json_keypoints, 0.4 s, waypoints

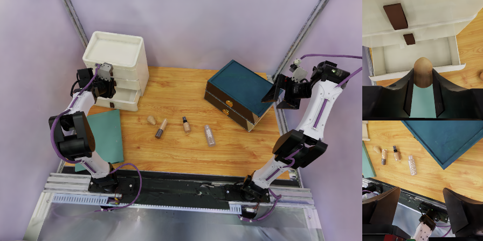R 313 -359 302, 45 45 -77, 6 -88 -48, 85. L 440 376 157, 79 -18 -59, -25 -97 -4, 29. Camera -182 6 949, 51 1 -86, 5 -100 3
{"right": {"points": [259.2, -413.1, 394.6, 310.0, -313.1, 327.0, 316.1, -405.4, 276.9]}, "left": {"points": [345.6, 397.5, 227.7, 434.0, 352.4, 155.9, 446.1, 399.9, 157.8]}}

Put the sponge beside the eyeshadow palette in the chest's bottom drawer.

{"right": {"points": [259.4, -413.4, 394.4, 310.1, -313.3, 326.7, 316.1, -405.5, 276.6]}, "left": {"points": [391.8, 457.6, 174.9, 497.7, 429.6, 122.3, 501.8, 467.8, 124.2]}}
